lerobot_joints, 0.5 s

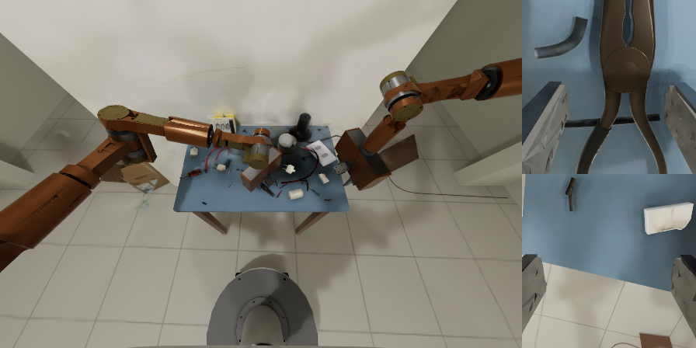R joints 34 49 -15 -110 89 73 -19, 559 -274 135, 1 0 -100, 97 26 1, 49. L joints -18 86 4 -82 -79 79 38, 588 2 23, 0 0 -100, -72 69 0, 36. Base. Head 0 62. Camera 299 2 640, 47 1 -88, 0 -100 0
{"right_j1.pos": 34.3, "right_j2.pos": 48.7, "right_j3.pos": -15.4, "right_j4.pos": -110.4, "right_j5.pos": 89.3, "right_j6.pos": 72.7, "right_j7.pos": -19.3, "right_grip.pos": 58, "left_j1.pos": -17.9, "left_j2.pos": 86.2, "left_j3.pos": 3.6, "left_j4.pos": -81.6, "left_j5.pos": -78.9, "left_j6.pos": 79.0, "left_j7.pos": 38.2, "left_grip.pos": 43, "forward.pos": 0.0, "left.pos": 0.0, "turn_left.pos": 0.0, "pan.pos": 0.0, "tilt.pos": 62.0}

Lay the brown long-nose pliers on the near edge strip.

{"right_j1.pos": 34.3, "right_j2.pos": 48.7, "right_j3.pos": -15.4, "right_j4.pos": -110.4, "right_j5.pos": 89.3, "right_j6.pos": 72.7, "right_j7.pos": -19.3, "right_grip.pos": 58, "left_j1.pos": -17.4, "left_j2.pos": 86.3, "left_j3.pos": 3.9, "left_j4.pos": -81.3, "left_j5.pos": -78.5, "left_j6.pos": 78.6, "left_j7.pos": 38.4, "left_grip.pos": 43, "forward.pos": 0.0, "left.pos": 0.0, "turn_left.pos": 0.0, "pan.pos": 0.0, "tilt.pos": 62.0}
